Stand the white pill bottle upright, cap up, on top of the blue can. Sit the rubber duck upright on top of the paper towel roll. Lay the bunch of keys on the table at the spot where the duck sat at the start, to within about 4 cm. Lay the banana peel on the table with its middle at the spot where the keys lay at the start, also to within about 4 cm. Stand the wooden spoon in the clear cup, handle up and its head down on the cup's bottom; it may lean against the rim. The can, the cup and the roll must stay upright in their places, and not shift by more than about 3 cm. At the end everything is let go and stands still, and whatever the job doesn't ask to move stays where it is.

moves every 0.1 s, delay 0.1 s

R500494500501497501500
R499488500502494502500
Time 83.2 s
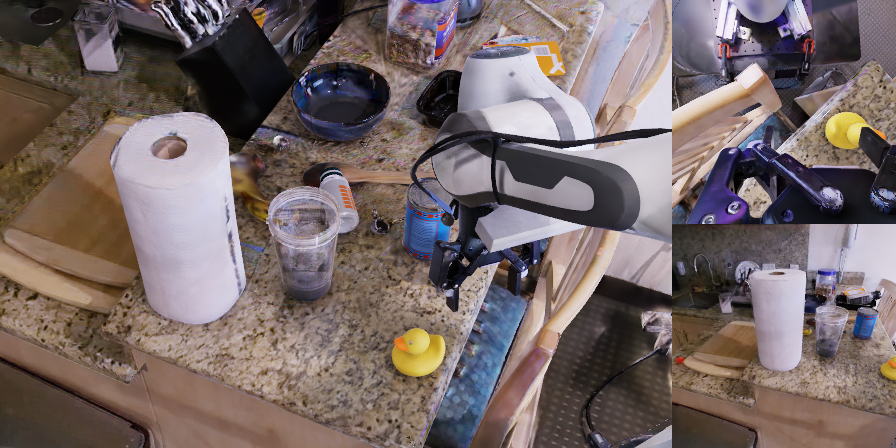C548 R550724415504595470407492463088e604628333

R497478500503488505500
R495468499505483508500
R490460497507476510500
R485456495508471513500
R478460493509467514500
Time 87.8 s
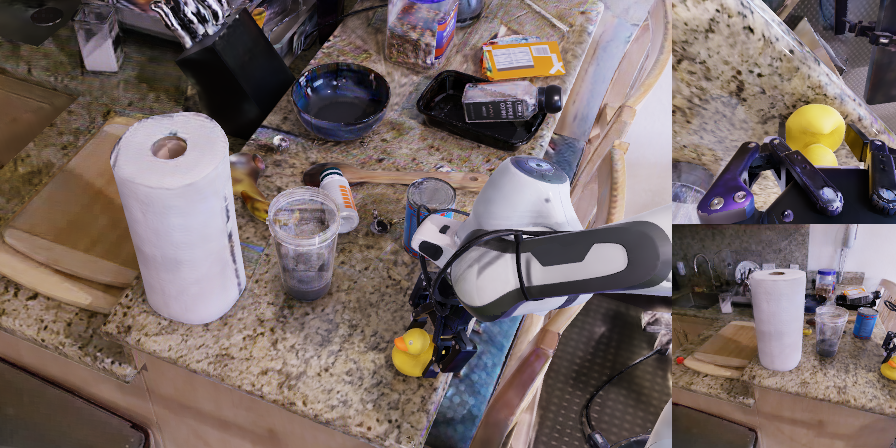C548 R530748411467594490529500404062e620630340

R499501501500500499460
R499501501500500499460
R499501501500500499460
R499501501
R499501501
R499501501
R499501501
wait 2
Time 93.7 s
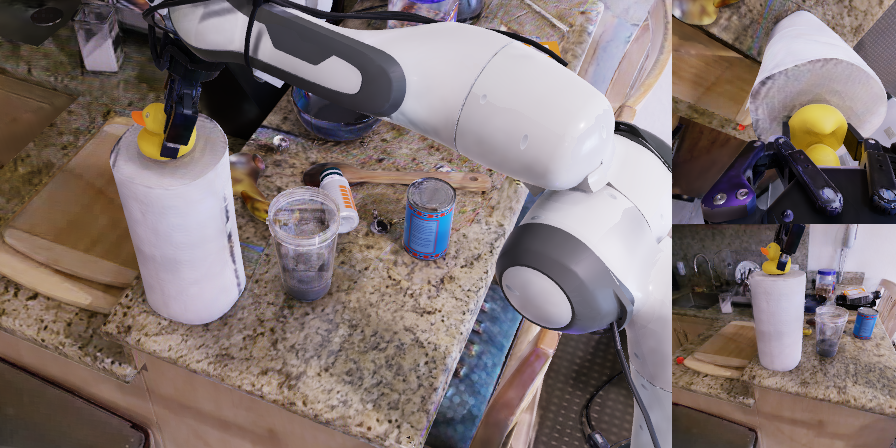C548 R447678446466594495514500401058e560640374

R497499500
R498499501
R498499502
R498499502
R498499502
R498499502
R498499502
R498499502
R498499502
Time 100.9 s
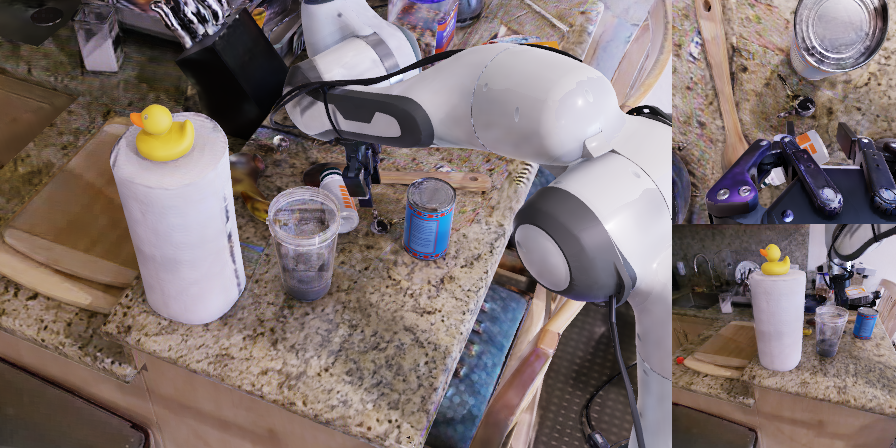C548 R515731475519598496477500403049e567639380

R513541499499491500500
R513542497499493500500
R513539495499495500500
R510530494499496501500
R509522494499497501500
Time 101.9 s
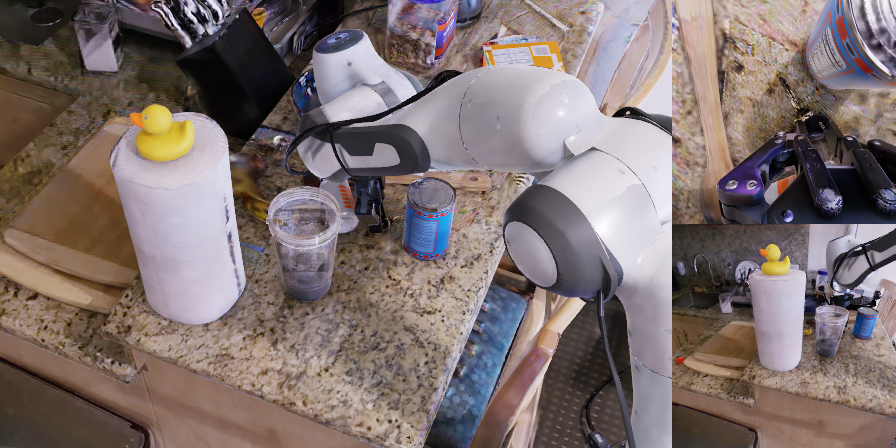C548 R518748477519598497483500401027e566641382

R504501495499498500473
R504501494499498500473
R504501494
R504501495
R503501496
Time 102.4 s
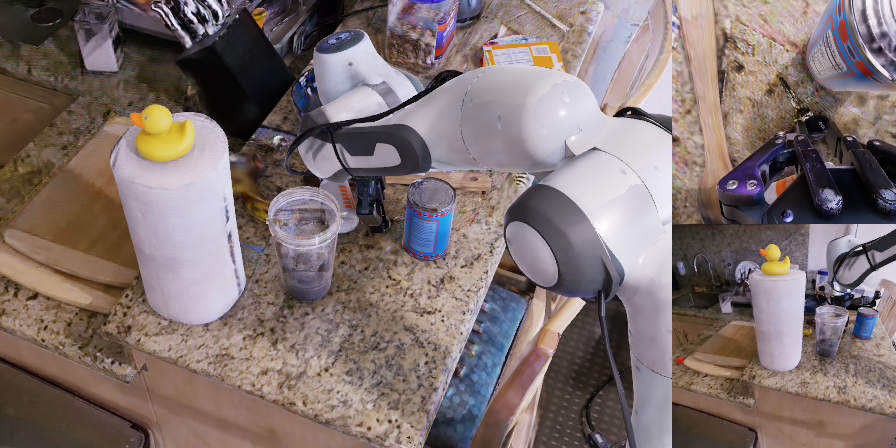C548 R519748476519598497485500401027e566641382

R502501497
R501501498
hold
hold
hold
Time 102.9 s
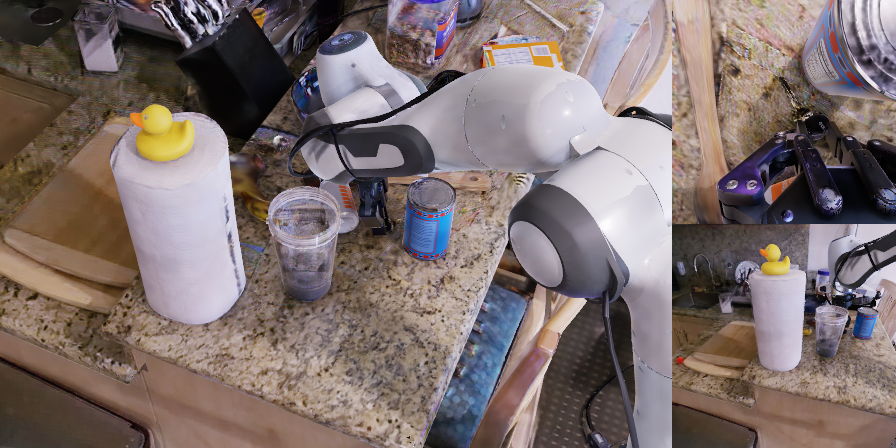C548 R520748475519598497485500401027e567640381

hold
R499491501
R499481501
R499461505
R500443508
R500426515500499500490
R500418520
R502413512500497500490
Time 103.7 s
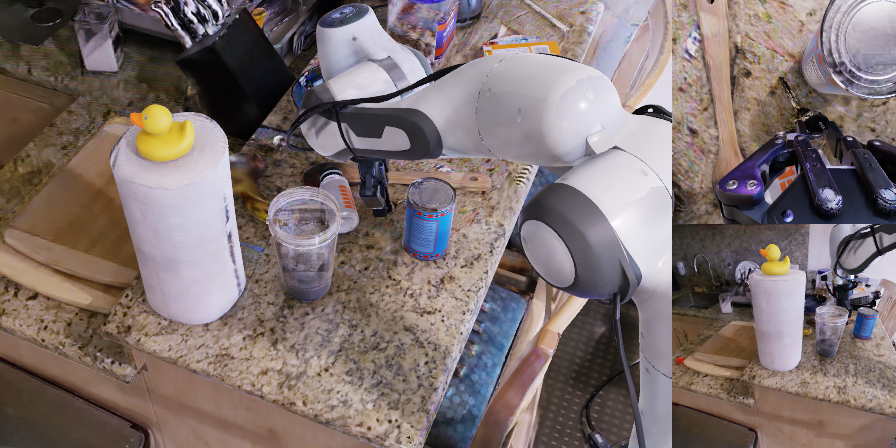C548 R520735476519598497486500401027e569638379

R504411501500496499490
R505428471499495499490
R506444445499495499490
R507470423499495499490
R509490409500495499490
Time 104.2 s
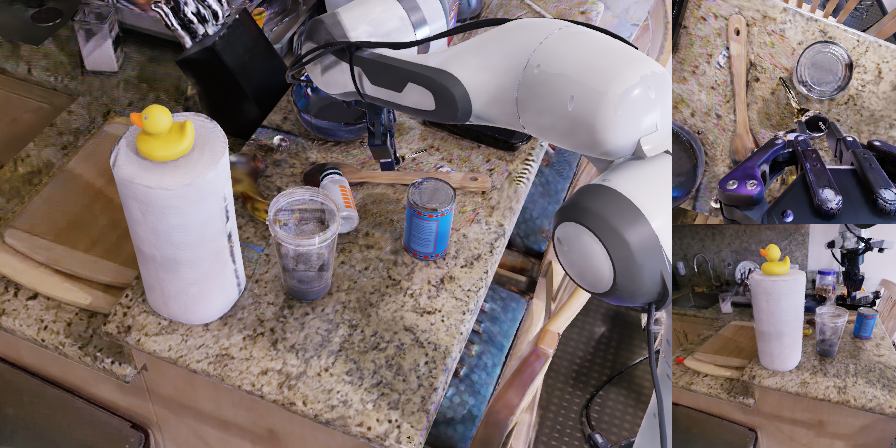C548 R521710471518598498492500400027e576633373

R512508403500496499490
R514519403501496500490
R514528408502497501490
R514534412503497501490
R513540419503497502490
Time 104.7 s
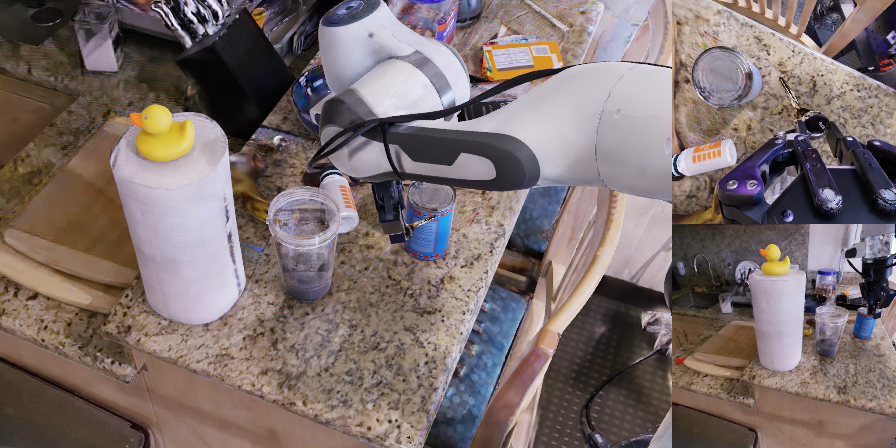C548 R523716437521598497500497400027e591627354

R511544424503498502490
R509546439503499502490
R506547451503500502490
R502541471503501503490
R499535485502502503490
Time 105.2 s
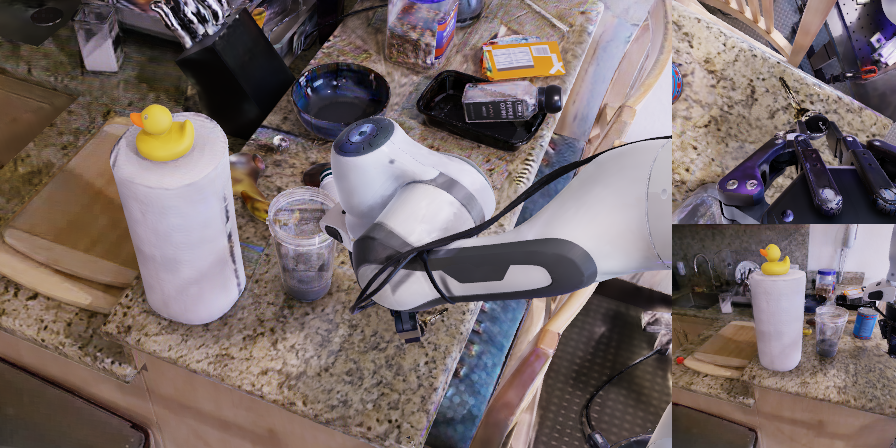C548 R527735411522598499506498400027e602626344

R497524496502503503490
R495517501501503502490
R493513504501503501490
R491512506501503501490
R491507507501503501490
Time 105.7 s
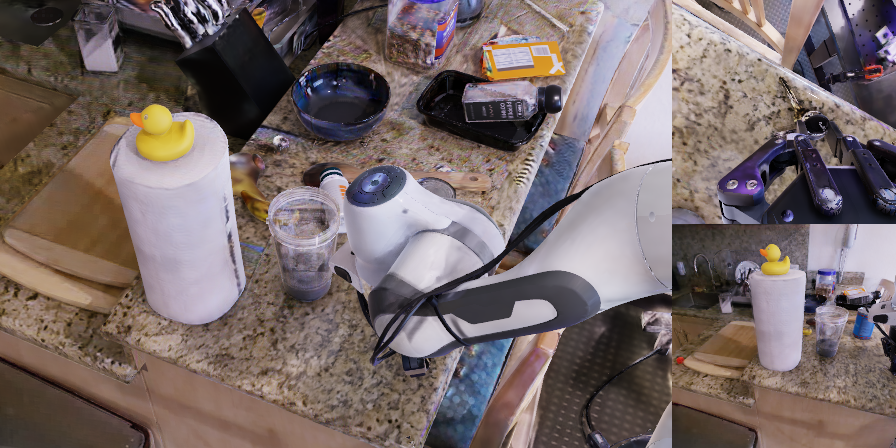C548 R529746407520598500507499400027e602626343

R491502507501503501490
R491498507501503501490
R492497507501503501490
R492497507501503501490
R493497506501503500490
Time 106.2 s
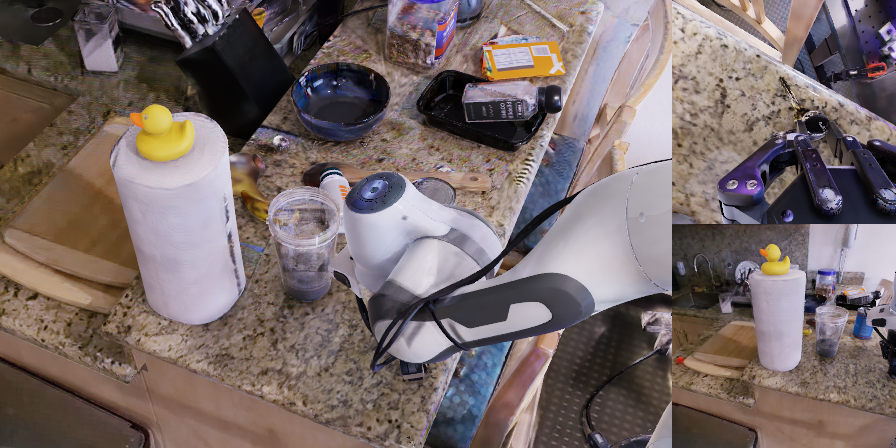C548 R528748407520598500506499400027e601626344

R494497506
R495497505
R497497503
R499498501
hold
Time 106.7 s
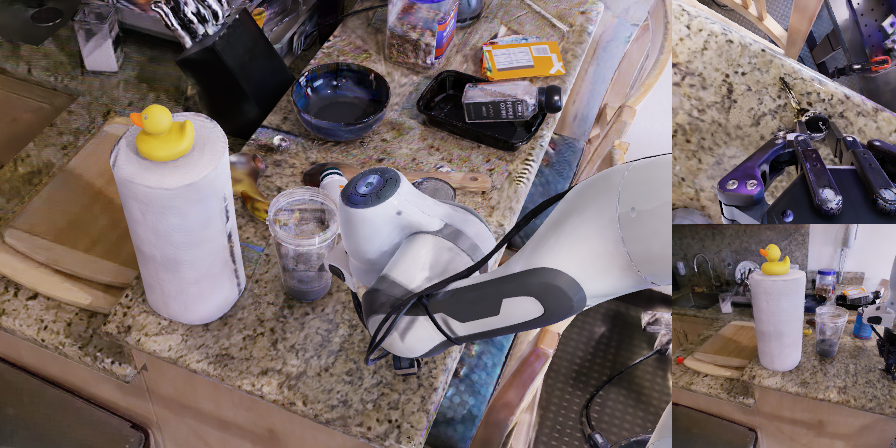C548 R526748409519598501504500400027e599626345

R502499498
R502499498
R502499498
R502499498
R502499498
R501498499
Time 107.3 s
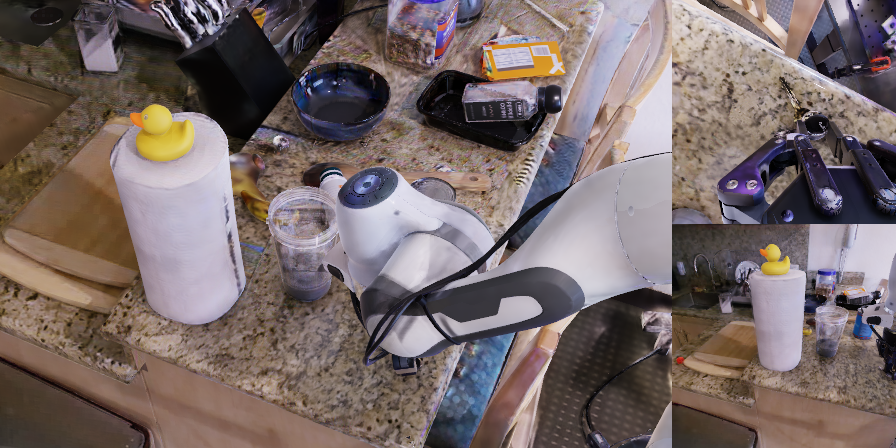C548 R526748409520598500504500400027e599626346

hold
hold
hold
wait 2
R501499499500500501519
R501500499500500501519
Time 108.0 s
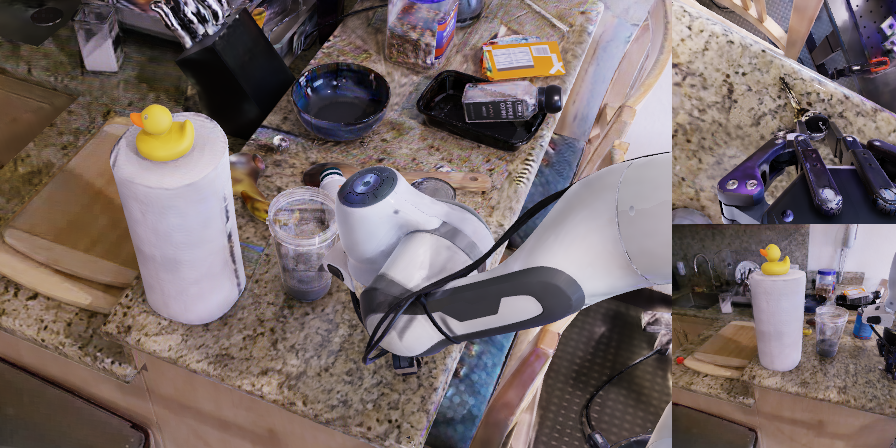C548 R526747409520598500504500400027e599626345

R501500499500500500519
R501501499500500500512
R501502499
R501502499
R501502499
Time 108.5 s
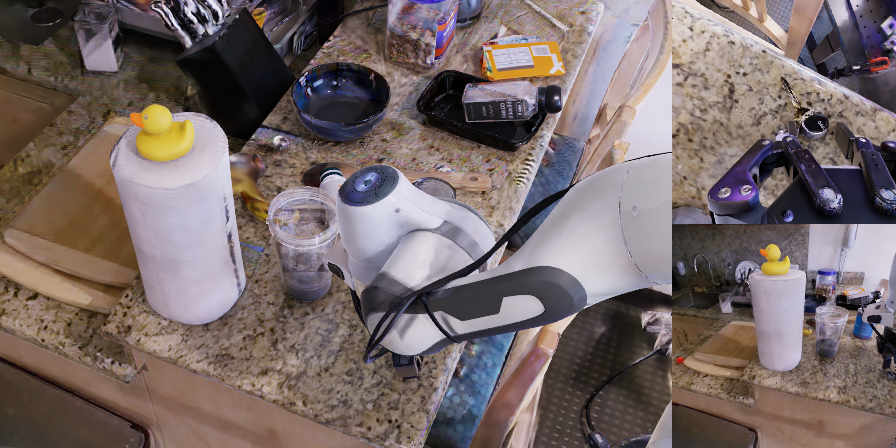C548 R527747409520598501504500400046e600626345

R501502499
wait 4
R497490500
R495481500
R495464510499505501500
R496450520498511501500
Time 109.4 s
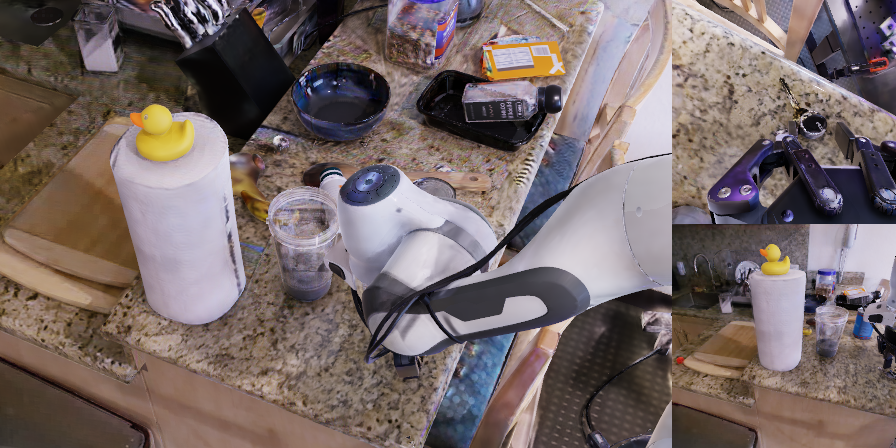C548 R527745409520598501503500400046e600626345

R496440539496520501506
R497436554494527502506
R496441568492534502511
R493447576490537502505
R487459581489540501510
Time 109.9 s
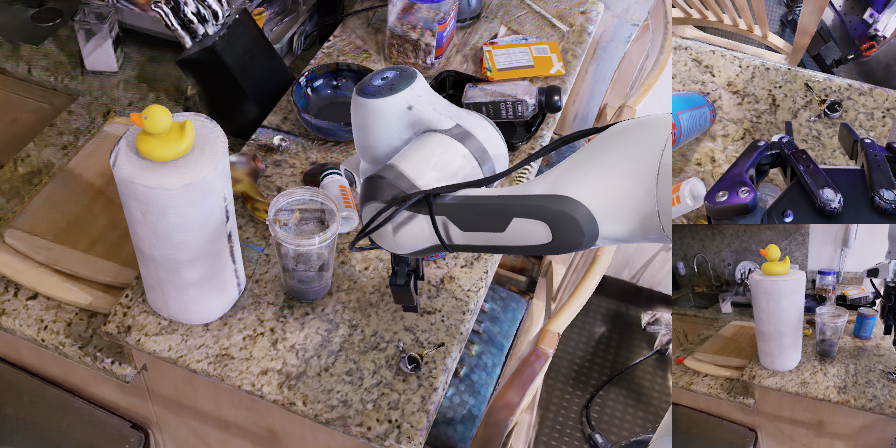C548 R528723424515599494475498403055e600626347

R481469584488540500505
R474481587488541500511
R469489590488541500506
R463502591489540500508
R459512592489539501500
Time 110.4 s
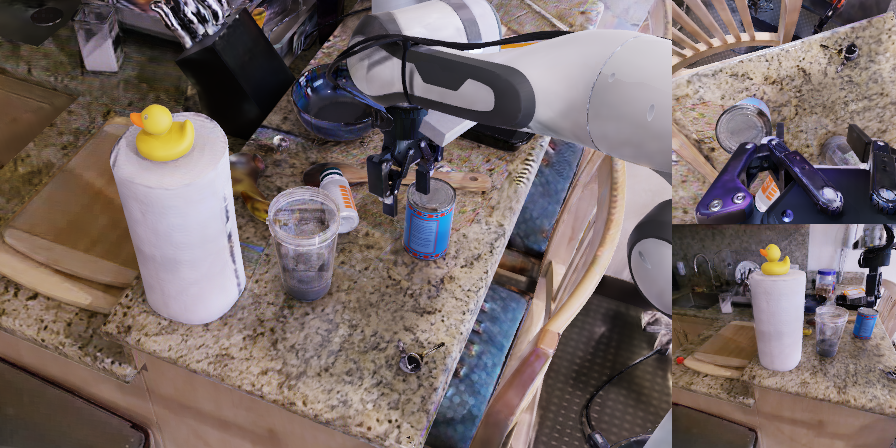C548 R525711452504598478429487430069e585630365

R455525586490535501500
R454535580490532501500
R456539565492526501500
R460540553493521501500
R468533538494515501500
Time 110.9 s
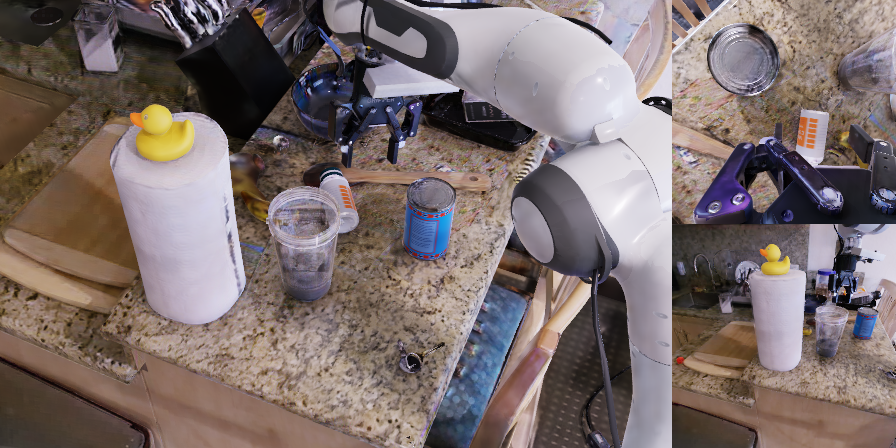C548 R512720479490595471407481468072e569644389

R474525527495510501500
R483514518496506501500
R488507511497503502500
R492502507498502502500
R495501504498501502500
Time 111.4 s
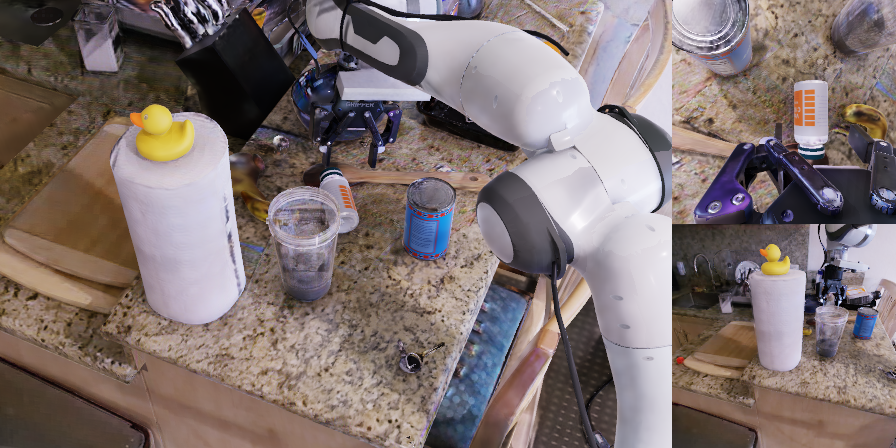C548 R506727487488595470404481479072e564654399

R496502503497501502500
R496503502497500502500
R497504503497500502500
R497504503
R498502502
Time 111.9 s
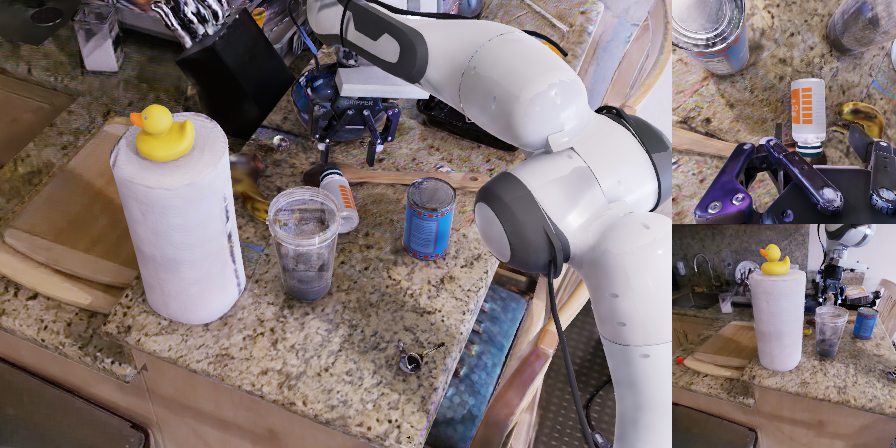C548 R505727487487594468404480481072e564655400

hold
hold
R499498499
hold
hold
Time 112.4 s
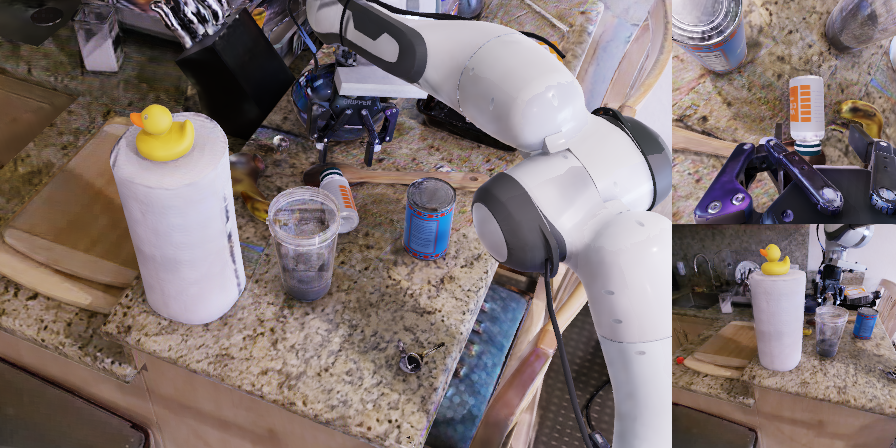C548 R504728488486594468404479481072e563657401

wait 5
R500508495501500500500
R499516492503499500500
R497529487504499501500
R495537482505498501500
R496537481504498501500
R498533481503499500500
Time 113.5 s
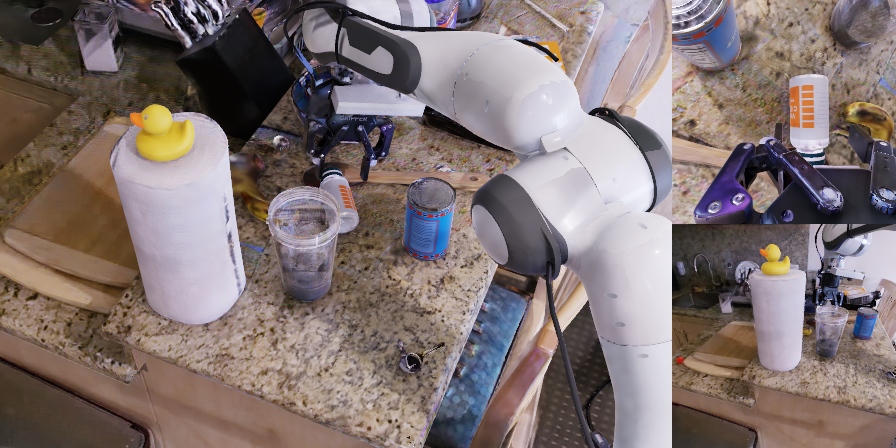C548 R503736486486594469404479480072e563655400

R501525485503499500500
R502519488503499500500
R502510492503499500460
R502504494503499501460
R502500496503499501460
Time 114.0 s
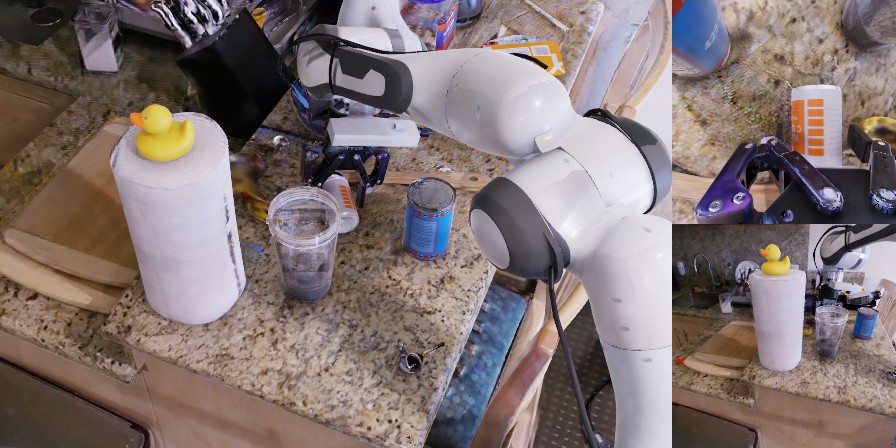C548 R502746482486594469404479479064e562654397

R502498497503500501460
R502498498503500500460
R501498498503500500460
R501498498503499500460
R501499498
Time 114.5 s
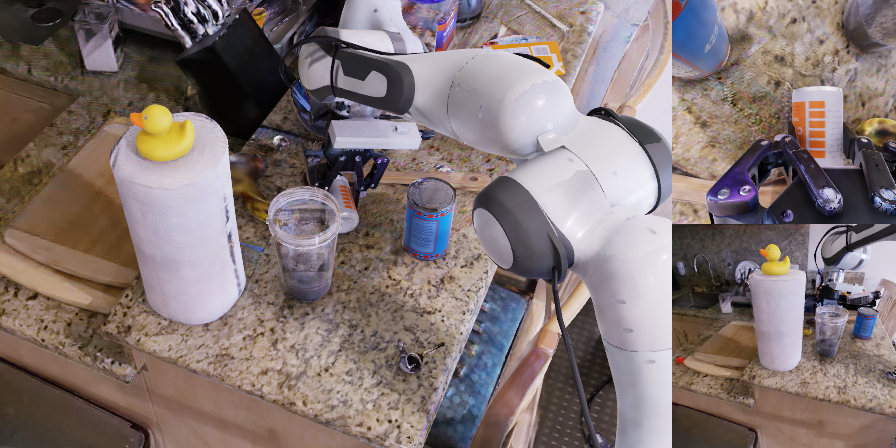C548 R502745482485594470405479479048e562653396

R502499499
R503500500
R503501502
R502501502
R501501502
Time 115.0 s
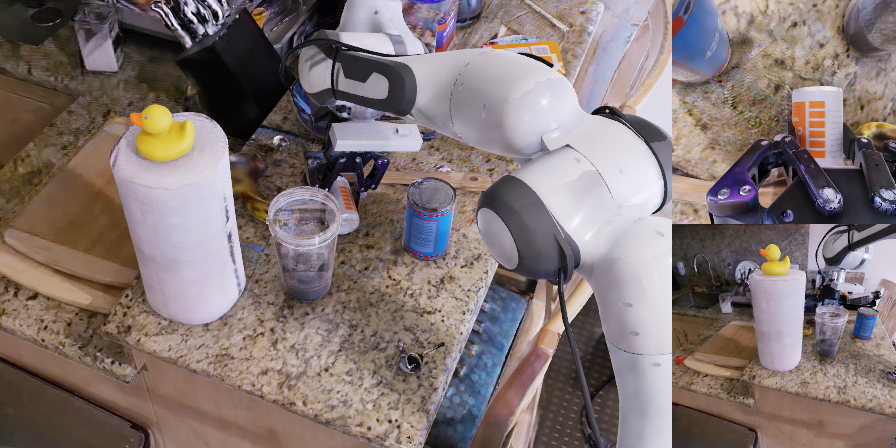C548 R502745481486595471405479478048e563651395

R500501502
R500500502
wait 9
R499491501
R499481501
R499465500504497504490
R501451498508493509490
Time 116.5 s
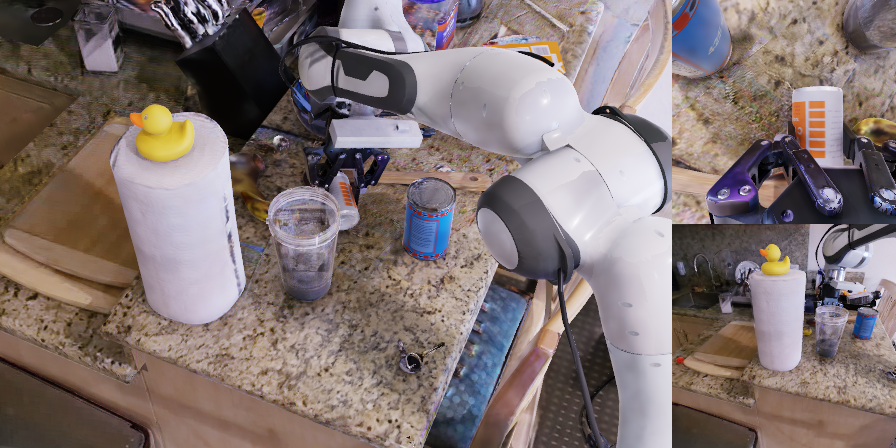C548 R502743482485595473405479477048e564650394

R503442495514487516490
R506439492520483521490
R509444486522481525490
R512450480523480527490
R517457475523479528490
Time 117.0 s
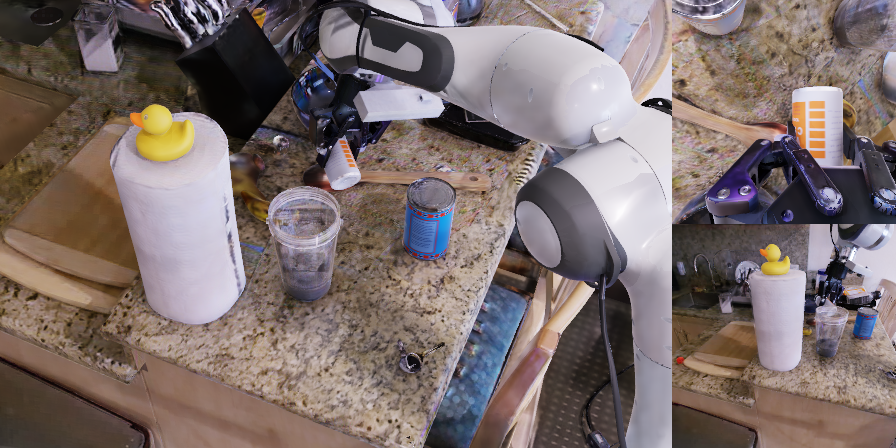C548 R501722486470595490417469454048e571640385

R521462473524479528490
R526467472525479528490
R529470471525479528490
R533476470526479527490
R536479471526480527490
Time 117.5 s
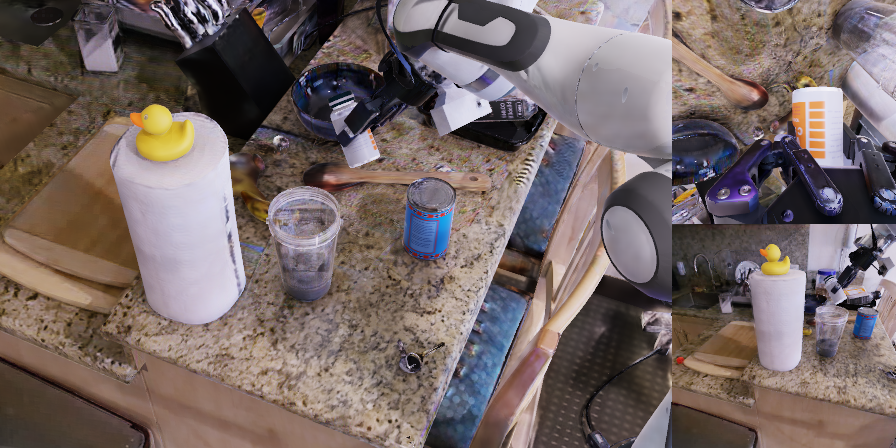C548 R507707482439579504448464423048e586630369

R540485471527480527490
R542488470527480527490
R543492469526480527490
R543493469525481527490
R539496472522483524490
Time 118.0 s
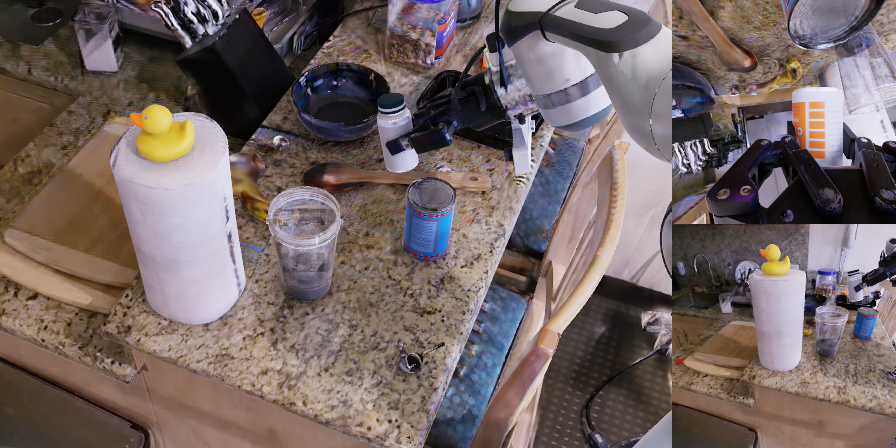C548 R523703475415553506482482403048e596627361

R536498475519485522490
R524502481513490516490
R514507488508494511490
R504506493504497507490
R498502495502498505490
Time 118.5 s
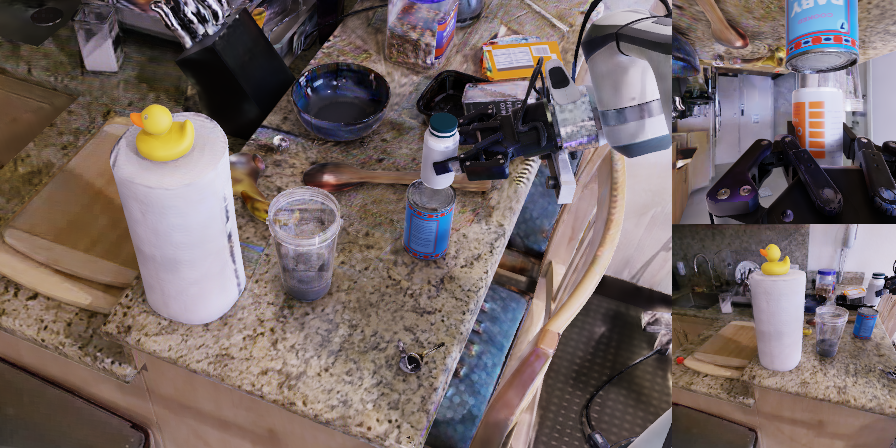C548 R536705468406535500499499400048e599627361

R496499497501499504490
R497496498501500504490
R497495498500500504490
R497496498500501504490
R498497498500501503490
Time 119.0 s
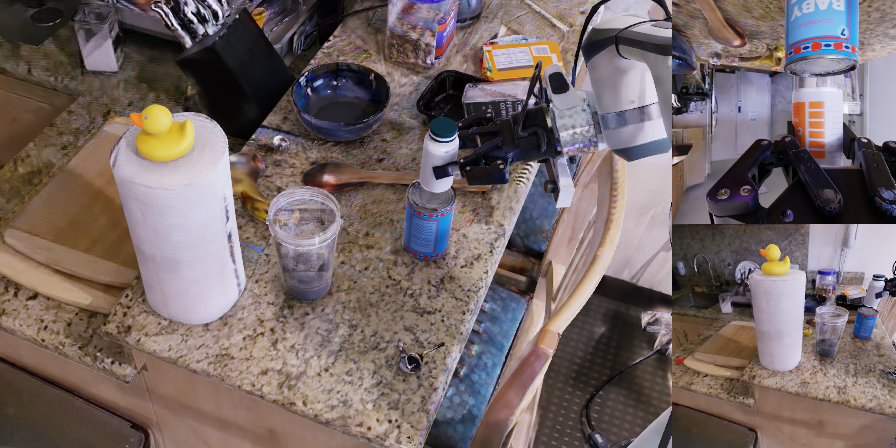C548 R535706468406533499501500400048e599628362

R500499498
R500500498
hold
hold
hold
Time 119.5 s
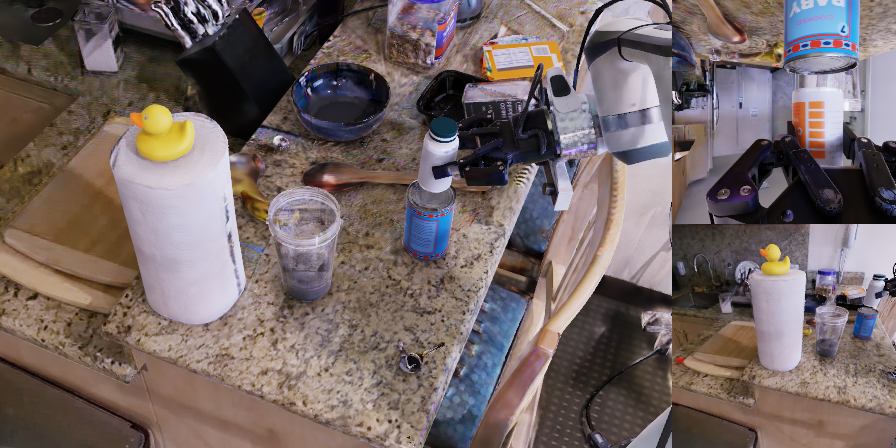C548 R535706467405531500500500400048e599628362

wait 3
R499507499500500498490
R497515498500500497490
R497520498500500497490
R498522500500500497490
R499518503500501497490
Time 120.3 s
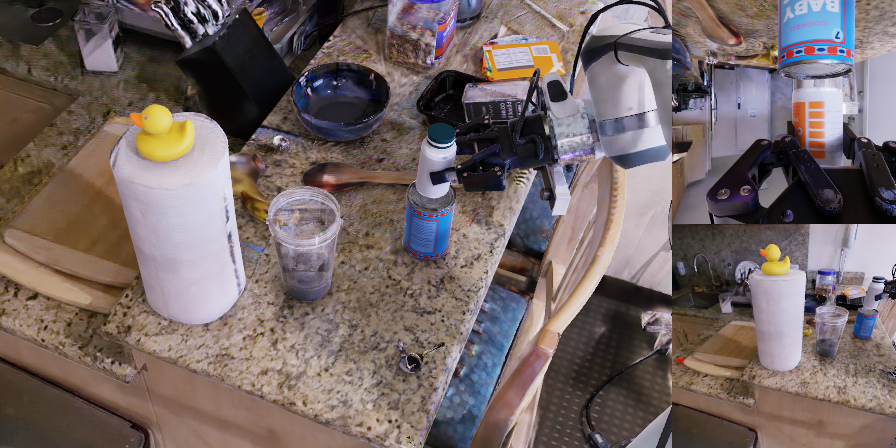C548 R534708466405531499501500400048e598628363

R500514505500501497490
R500509506
R500507506
R500506506
R500506506
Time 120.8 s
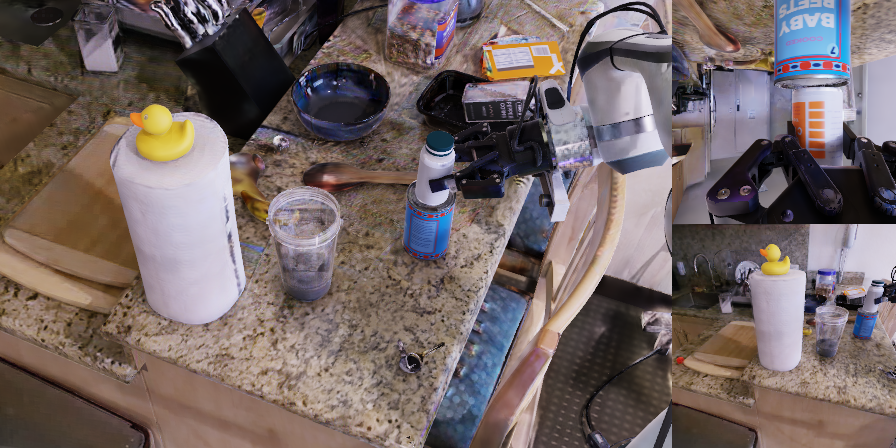C548 R534710465405532499501499400048e598628363

R500505505
R499504504
R499502503
R499502502
R499502502
R499502502
R499502501
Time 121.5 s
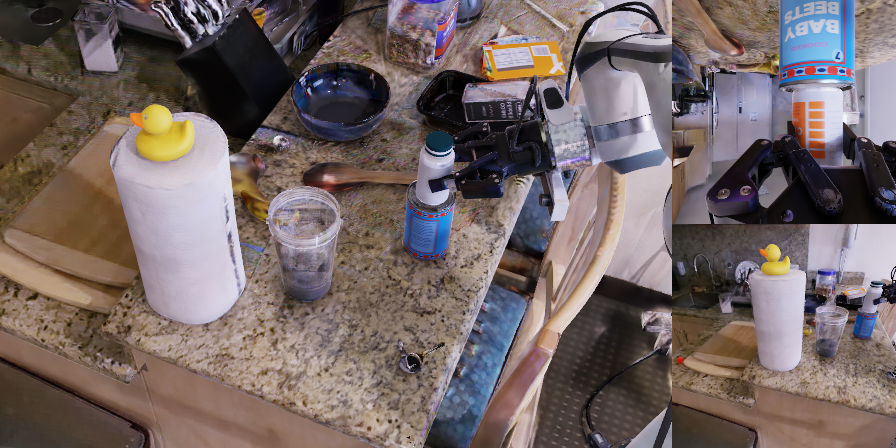C548 R534711467406533500500500400048e598628364

R500502501
hold
hold
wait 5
R501502499500500500523
R501501499500500500523
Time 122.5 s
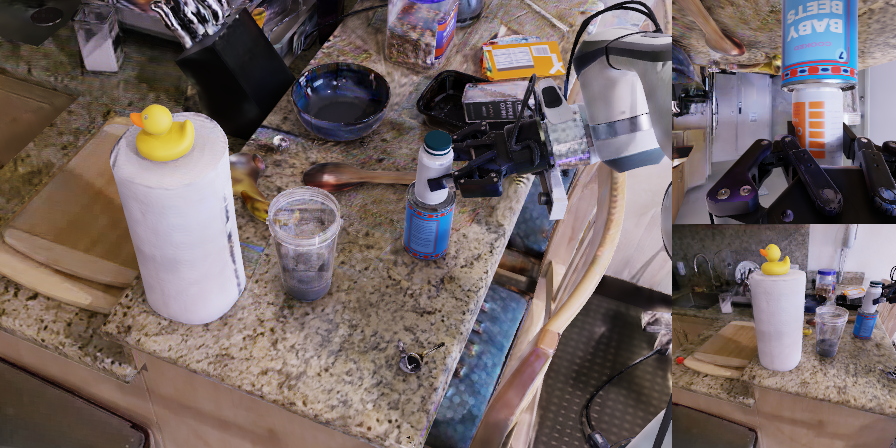C548 R534711467406533500500500400048e597628364

R501501499500500500523
R500499499500500500516
R499495498501500501506
R499493498
R499493499
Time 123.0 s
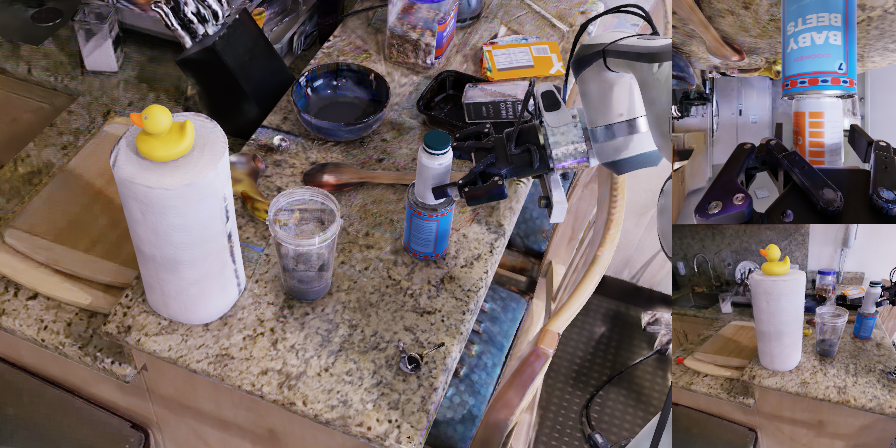C548 R534713467406534500500499400071e597628365

R499493499
R500493499
R500495499
R500497499
hold
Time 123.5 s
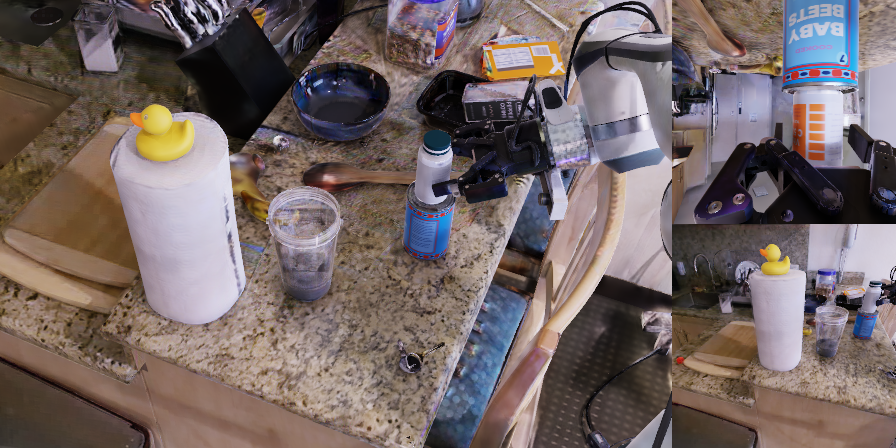C548 R534712467406534500500501400071e597628364

hold
R500501498
R500501498
hold
hold
hold
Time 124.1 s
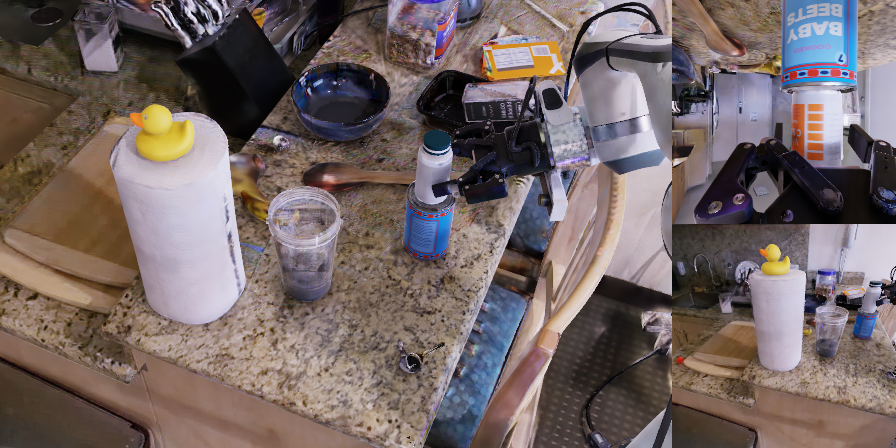C548 R534712467406533500500500400071e598628364

hold
R509496500
R517494500
R535488501501498499500
R549482500502496498500
R551474519510487494500
R546467539518480490500
R519474555523474486500
